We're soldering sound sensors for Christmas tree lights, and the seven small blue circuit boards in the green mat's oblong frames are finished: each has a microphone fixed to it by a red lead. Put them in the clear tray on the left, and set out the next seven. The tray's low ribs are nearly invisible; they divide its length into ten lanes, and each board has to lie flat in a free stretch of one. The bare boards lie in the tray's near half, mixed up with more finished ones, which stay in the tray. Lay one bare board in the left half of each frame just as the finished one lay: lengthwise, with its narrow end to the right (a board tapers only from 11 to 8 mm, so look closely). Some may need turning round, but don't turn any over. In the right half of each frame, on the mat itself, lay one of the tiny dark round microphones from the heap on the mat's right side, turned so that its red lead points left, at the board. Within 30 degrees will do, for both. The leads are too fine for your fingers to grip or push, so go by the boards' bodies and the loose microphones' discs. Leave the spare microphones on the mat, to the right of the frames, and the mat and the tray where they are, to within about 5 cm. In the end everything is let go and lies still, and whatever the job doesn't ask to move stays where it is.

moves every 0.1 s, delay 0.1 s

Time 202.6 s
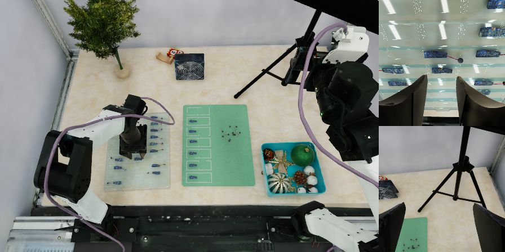C561 R575633372508511599600504492087 L452734354500599513600500503040

L500508499
L500509500
L500508500
L500507500
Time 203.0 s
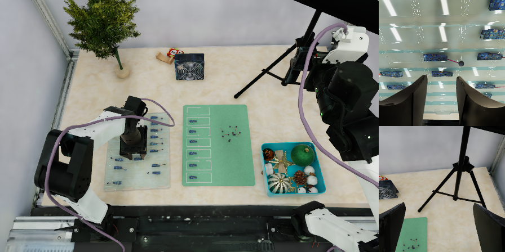C561 R575633372508511599600504492087 L452736353500599513600500503040

L500505500
L500505500
L500504499
L500503499
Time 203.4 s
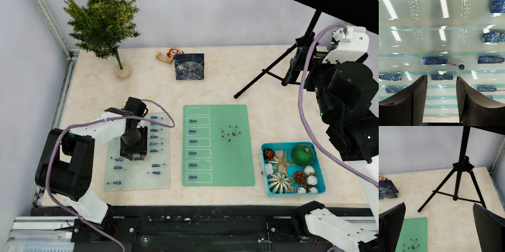C561 R575633372508511599600504492087 L452737354500599513600500503040

L500502499
L500502499
L500502499
L500502499
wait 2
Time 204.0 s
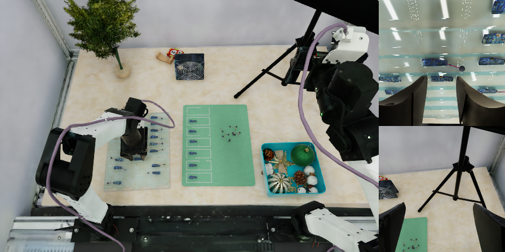C561 R575633372508511599600504492087 L452738353500599513600500503040

hold
hold
L500500500500500500481
L500500500500500501481
L500500500500500500486
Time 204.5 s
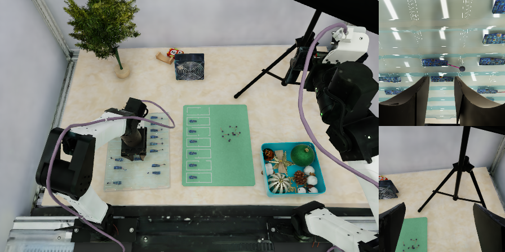C561 R575633372508511599600504492087 L452738353500599512600500503035

L500500500500500500494
L500500500500500500494
L500500500500500500494
L500494501500500500504
L500489502
L500482501
L500475501
L509467511503500500500
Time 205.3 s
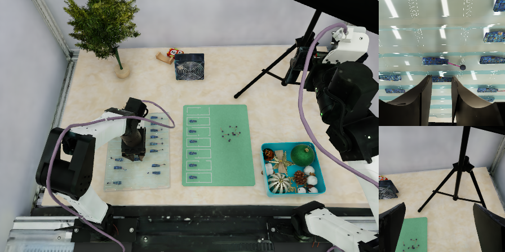C561 R575633372508511599600504492087 L452737353499599511600500503027

L518462520506500500500
L527465528507501500500
L533474531507500500500
L533484530504500501500
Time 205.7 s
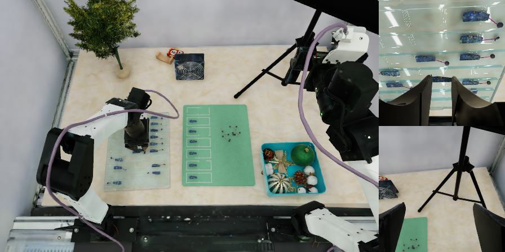C561 R575633372508511599600504492087 L457729360502599517600498501027

L522493520501498502500
L521493521502498503500
L524491524504498503500
L530490532505498502500
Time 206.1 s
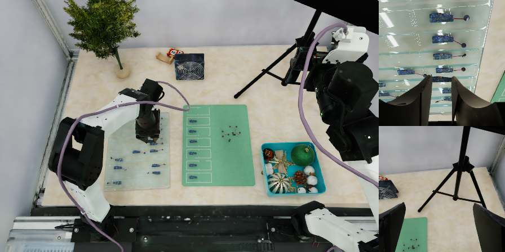C561 R575633372508511599600504492087 L466728367502598518600498500027

L525491525504499502500
L523492525504498502500
L523493525504498502500
L530492531505498502500
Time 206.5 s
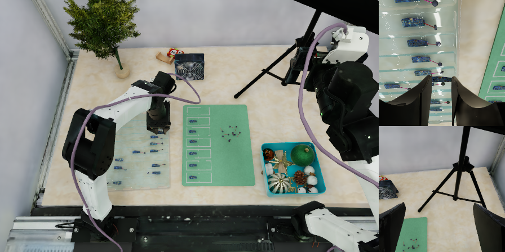C561 R575633372508511599600504492087 L474728376502598522600498499027

L524493524504499502500
L524494523504499502500
L524494524504499503500
L530494531505498503500
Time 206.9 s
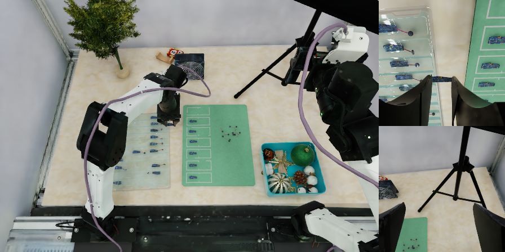C561 R575633372508511599600504492087 L482728384502597525600498499027

L524495523504499502500
L524495521504499503500
L523493521504499503500
L529491531505498502500
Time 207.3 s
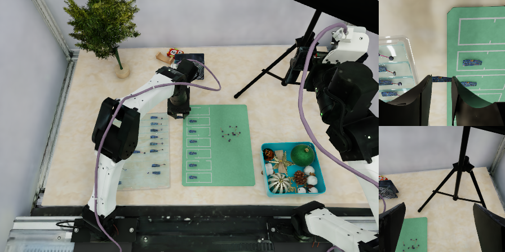C561 R575633372508511599600504492087 L491729392502596528600498498027

L523493522504499502500
L520493517504499503500
L515493512503499504500
L514490513504499503500
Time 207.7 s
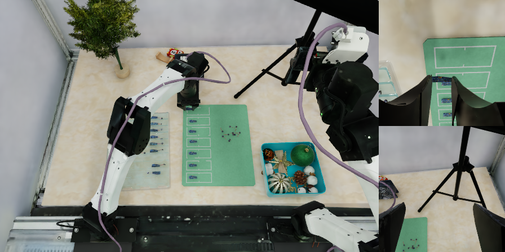C561 R575633372508511599600504492087 L499729401503595532600498497027

L508498507503499503500
L501506498501498503500
L498509497501498503500
L499511498501498503500
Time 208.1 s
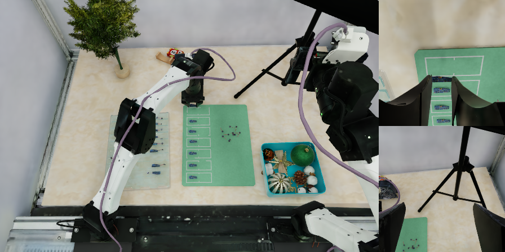C561 R575633372508511599600504492087 L502730403502594533600499497027

L502506502503498501500
L504500505505498500500
L504503504505499500500
L503503504504499500500
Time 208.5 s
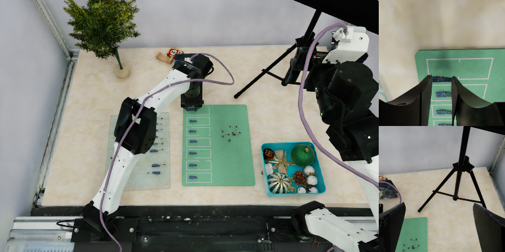C561 R575633372508511599600504492087 L501735402500595531600500497027

L504498505505499500500
L505494506505499500500
L504495505505499500500
L504496504504499500500
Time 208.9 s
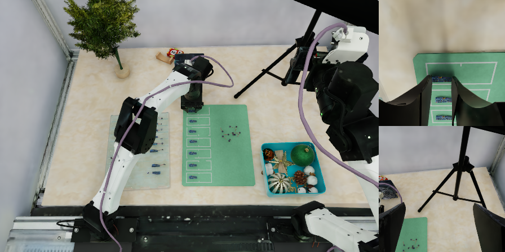C561 R575633372508511599600504492087 L501737402500595532600500497027

L503496504504499500500
L503494504504499500500
L503493504504499500500
L503493503504499501500
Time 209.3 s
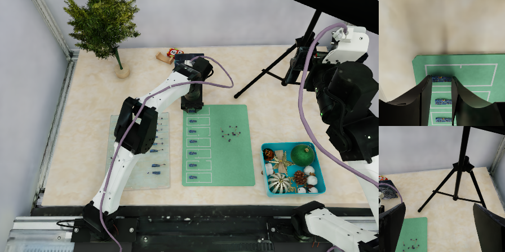C561 R575633372508511599600504492087 L501737402501595532600500497027

L503493503504499501500
L503493503504499501500
L503493503504499500500
L503494503503499500500
L502494503
